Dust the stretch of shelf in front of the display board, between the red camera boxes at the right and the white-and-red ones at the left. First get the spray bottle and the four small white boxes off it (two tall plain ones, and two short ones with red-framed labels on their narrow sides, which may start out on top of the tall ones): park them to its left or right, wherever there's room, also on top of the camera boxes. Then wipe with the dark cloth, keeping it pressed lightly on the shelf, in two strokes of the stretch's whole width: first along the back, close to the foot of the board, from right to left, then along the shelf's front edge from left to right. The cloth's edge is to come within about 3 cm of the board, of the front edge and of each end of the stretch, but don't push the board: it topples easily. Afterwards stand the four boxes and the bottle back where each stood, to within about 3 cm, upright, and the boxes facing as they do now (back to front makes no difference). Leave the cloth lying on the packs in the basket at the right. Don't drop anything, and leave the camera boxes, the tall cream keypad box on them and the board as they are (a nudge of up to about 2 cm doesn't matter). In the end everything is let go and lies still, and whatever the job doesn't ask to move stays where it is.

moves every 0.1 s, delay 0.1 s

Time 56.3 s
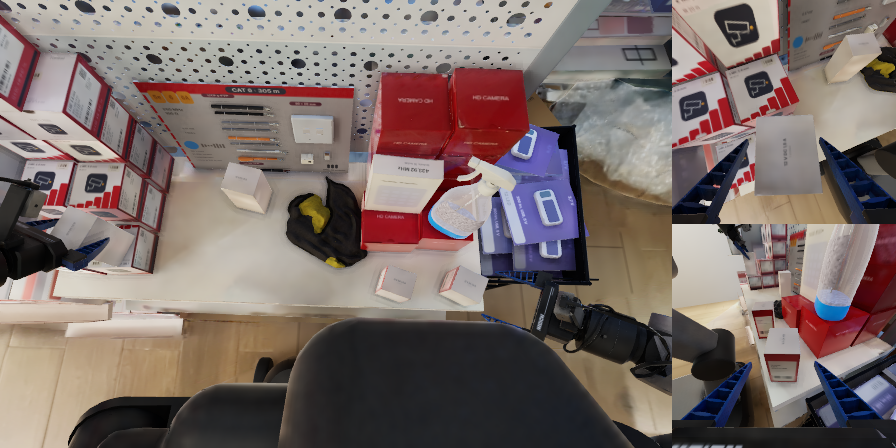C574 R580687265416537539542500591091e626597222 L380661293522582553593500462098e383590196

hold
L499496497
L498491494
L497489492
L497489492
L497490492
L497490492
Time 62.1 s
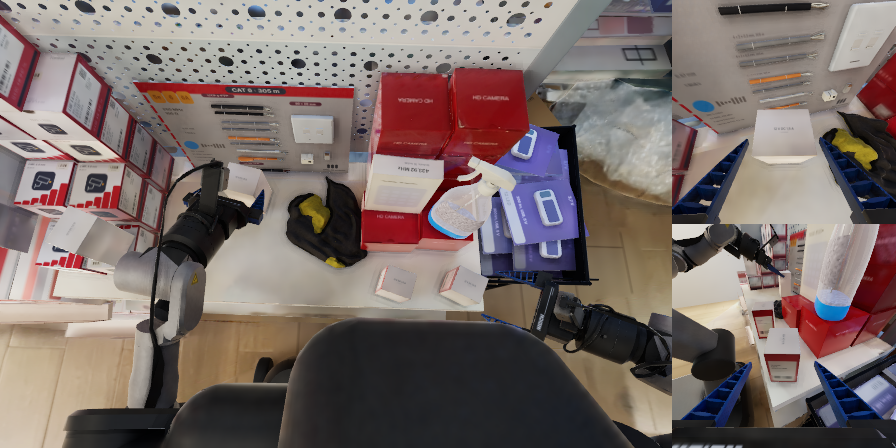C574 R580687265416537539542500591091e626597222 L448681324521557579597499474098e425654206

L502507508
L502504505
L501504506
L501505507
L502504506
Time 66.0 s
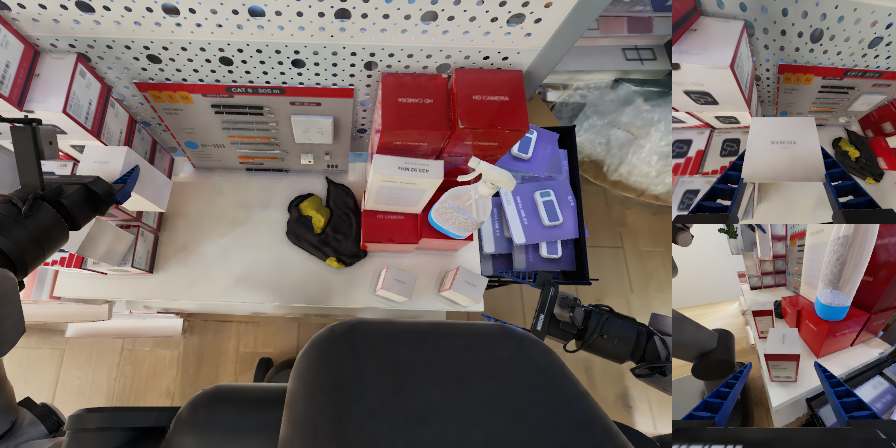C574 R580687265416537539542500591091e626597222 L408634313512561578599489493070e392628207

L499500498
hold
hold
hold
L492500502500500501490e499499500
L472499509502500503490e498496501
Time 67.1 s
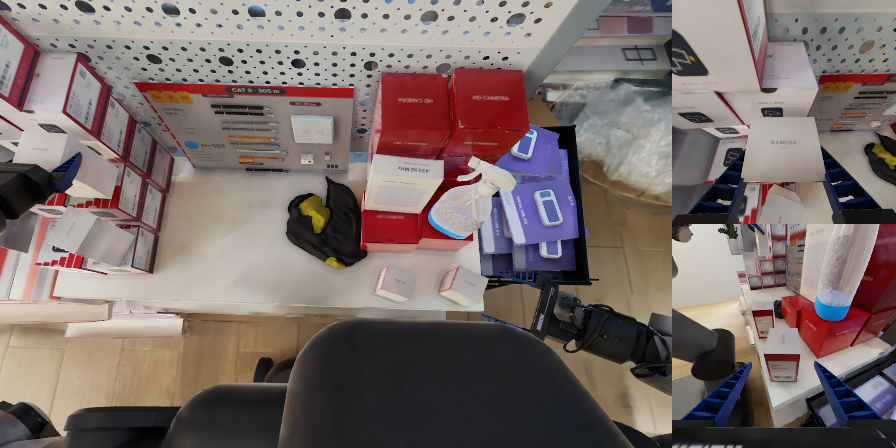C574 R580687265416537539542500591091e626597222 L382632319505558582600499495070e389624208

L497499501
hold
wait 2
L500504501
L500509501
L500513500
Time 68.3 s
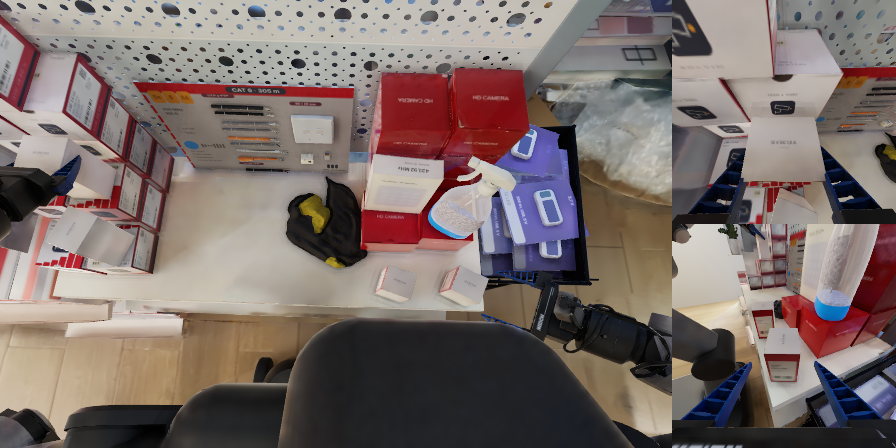C574 R580687265416537539542500591091e626597222 L380637320504557582600500495070e390624206

L499502499499499500532
L499502499499499500532
L500502499499500500523
L500503499499500500505
L500502499
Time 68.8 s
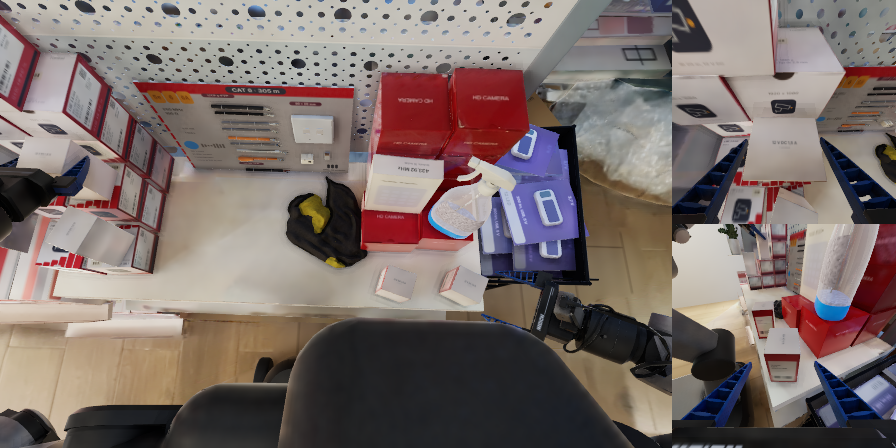C574 R580687265416537539542500591091e626597222 L380638320503557582600500496099e390624206

hold
hold
L500497496
L499494491
L499491489
L500492489
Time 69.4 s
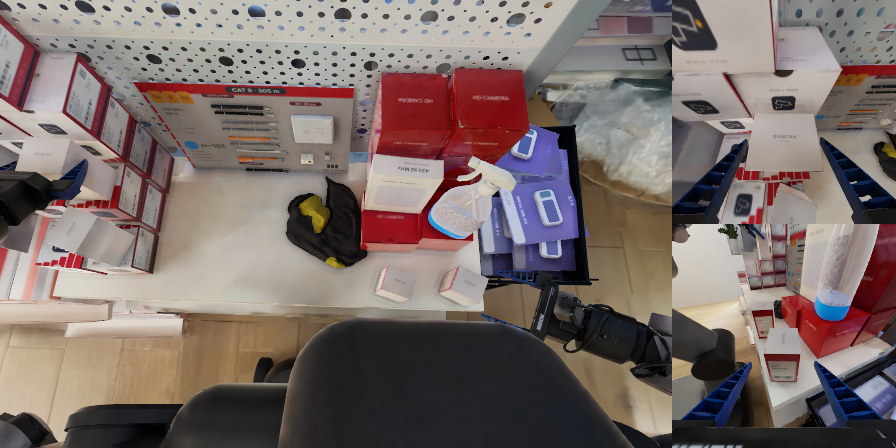C574 R580687265416537539542500591091e626597222 L380636317503558582600500496099e390624205

L500492489
L500492489
L500492489
L500493489e499492486
L500493489e499490485
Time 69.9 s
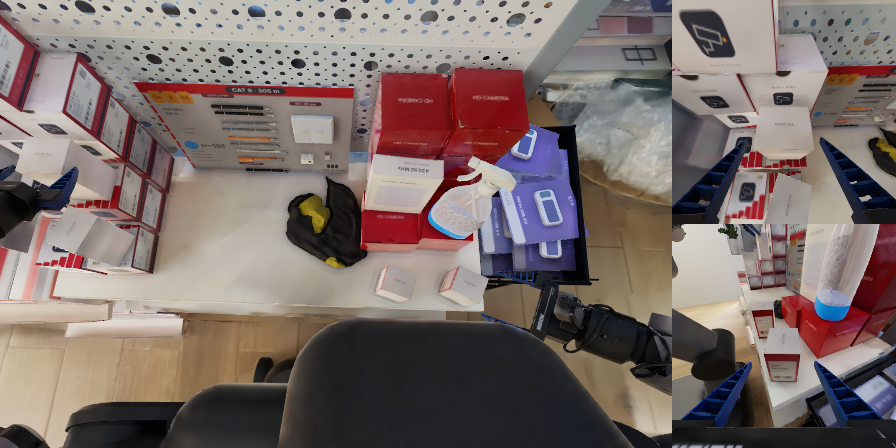C574 R580687265416537539542500591091e626597222 L380632312503558582600500496099e390623201

L499492488
L499494493
L500498498
hold
hold
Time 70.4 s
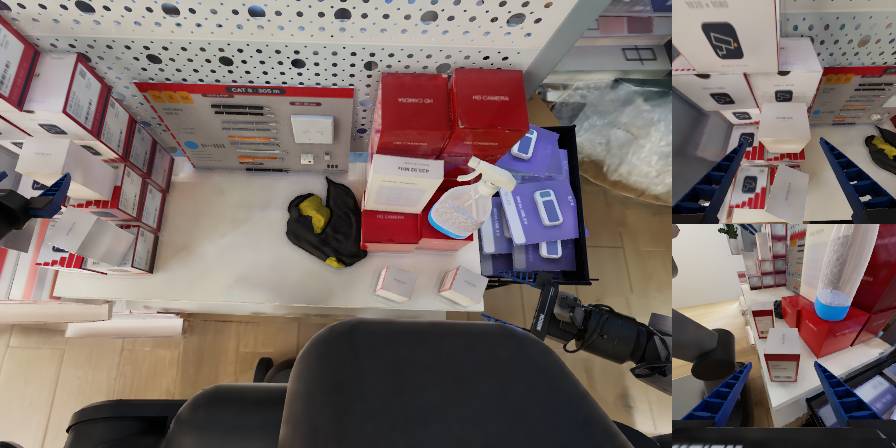C574 R580687265416537539542500591091e626597222 L379630308503558582600500496099e391621195

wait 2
L518512492498505498500e505506493
L558536472493515494500e516514479
L587549455490521491500e525519468
L573536459493518493500e523515472
L532514480497508497500e511506487
L506503496
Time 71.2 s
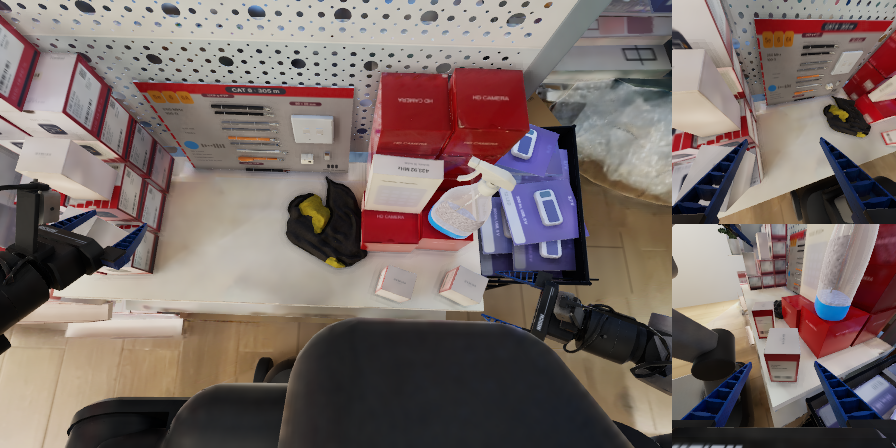C574 R580687265416537539542500591091e626597222 L408645293529564571595489471099e397626187

hold
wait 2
L501501501e500501501
L505505504500501499500e500504505
L512510509499502497500e500508510
L518515513498504496500e500511515
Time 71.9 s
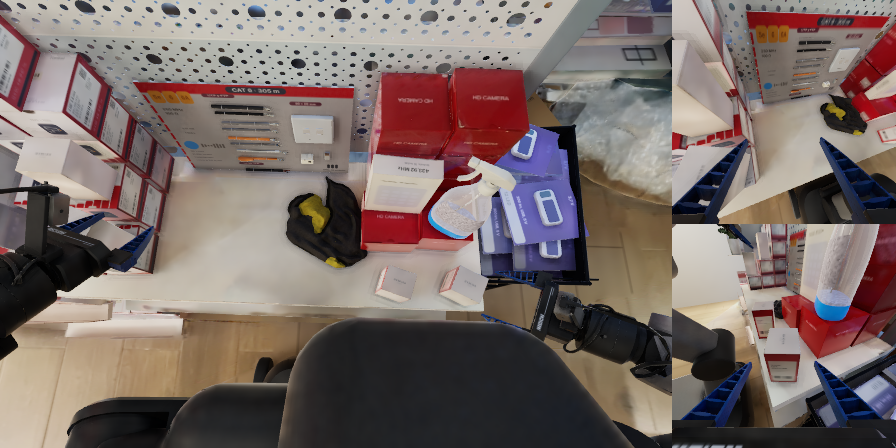C574 R580687265416537539542500591091e626597222 L410647294530565570595488470099e398627188

L526519516498505496500e501514520
L532523519498507496500e502516524
L540525521497509495500e503517528
L546527522497510496500e504516532
L553527521496511497500e505516535
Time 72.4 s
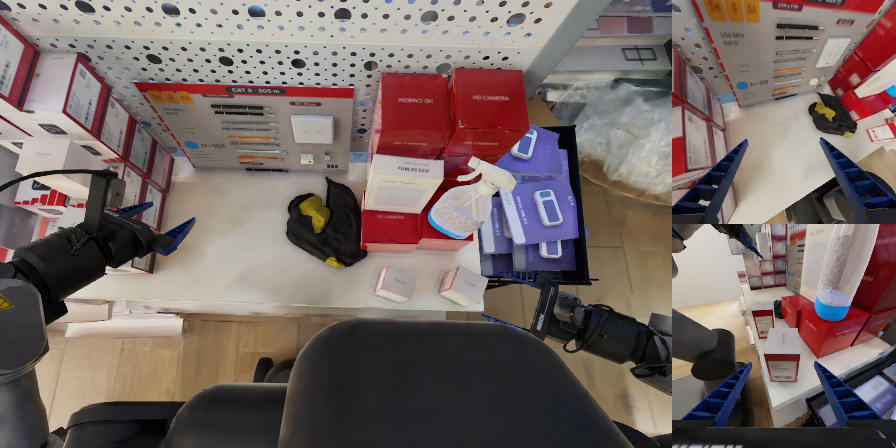C574 R580687265416537539542500591091e626597222 L425659302542566562590480460099e399634200

L558527520496513498500e507515538
L562526517496515500500e508513540
L564526513496515502500e510511541
L564525510497516504500e511508541
L562524506498517505500e512506541
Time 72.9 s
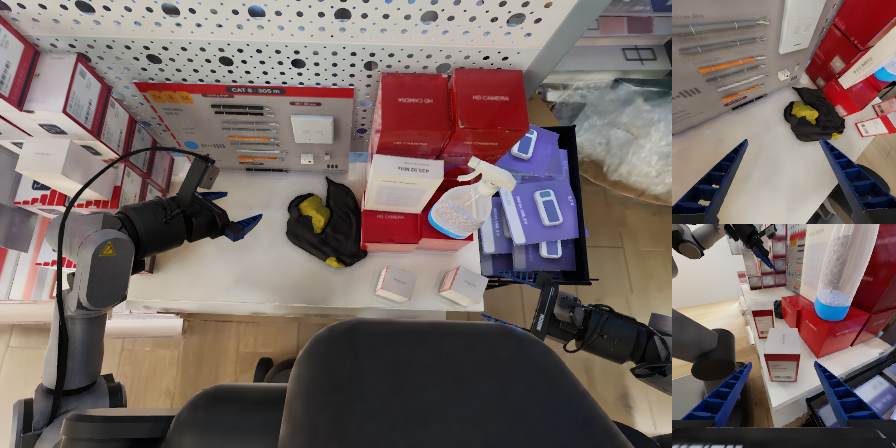C574 R580687265416537539542500591091e626597222 L458675310555572543577477440099e404641221

L558522502498517507500e513503540
L553522499499517509500e513500539
L547520498501516510500e513498536
L540519496501515510500e513497532
L533517496502514510500e513496529
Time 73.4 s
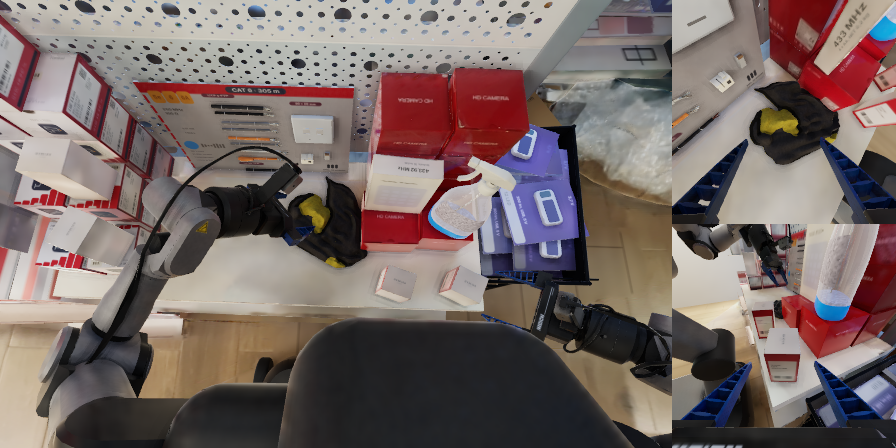C574 R580687265416537539542500591091e626597222 L482686309553580528561486422100e410641238

L526515496503512510500e511495525
L520513497503510509500e510495522
L515510498502509507500e509495518
L510507499502506505500e507496513
L506504500501503504500e504498508
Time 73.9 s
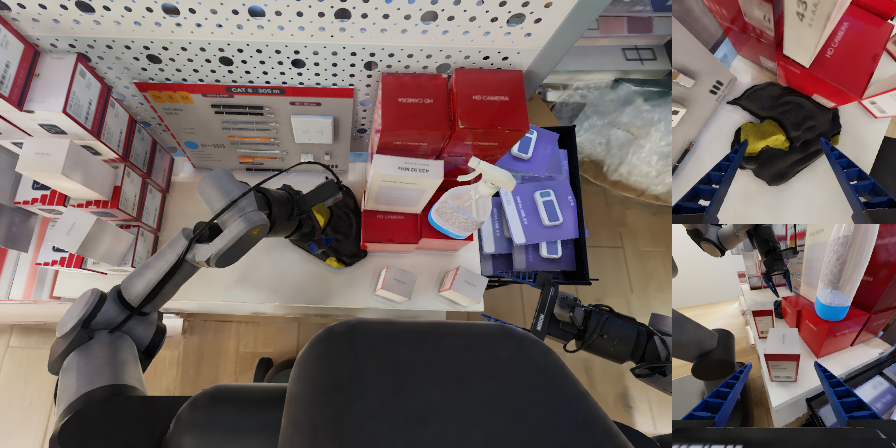C574 R580687265416537539542500591091e626597222 L492693307545587522547498412100e415639248

L503501500e503499504
L502499501
hold
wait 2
L502504502
L504508502501498500500
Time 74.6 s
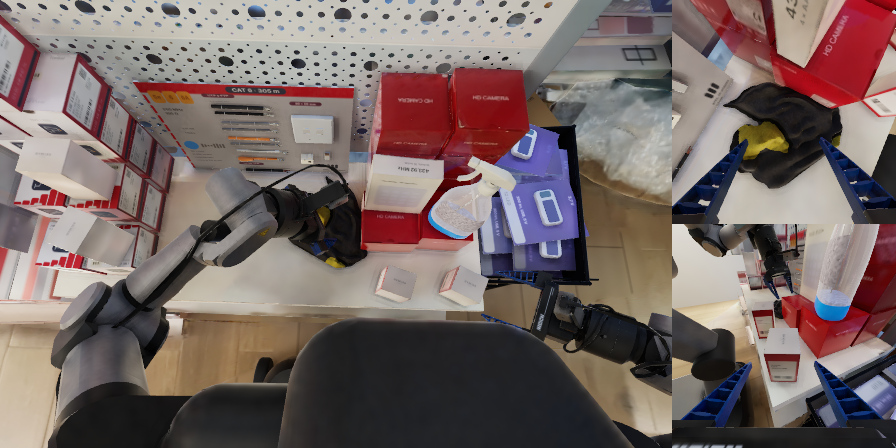C574 R580687265416537539542500591091e626597222 L493694307543588522545500411100e416639250

L504507501
L504508499499499499489e497496503
L503509500499499499489e496494505
L501508500500499501493
L501505500
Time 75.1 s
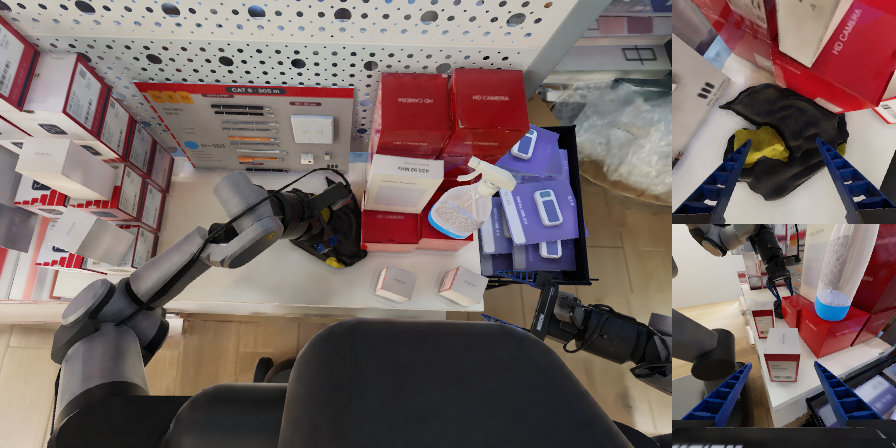C574 R580687265416537539542500591091e626597222 L495698308543587523548500412090e416639251

L502504501500500500490
L502505501500500500490
L503505500500500500495
L503505500
L502505500e498497502
